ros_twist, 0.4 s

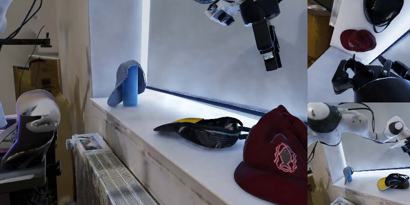R 678 -506 219, 18 -26 -95, 82 58 -1, 87. Camera 207 -916 250, 39 90 -19, 92 -39 1

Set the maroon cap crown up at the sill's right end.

twist: {linear: {x: 0.005, y: -0.002, z: -0.003}, angular: {x: 0.00, y: -0.01, z: 0.00}}
gripper: {position: 0.087}
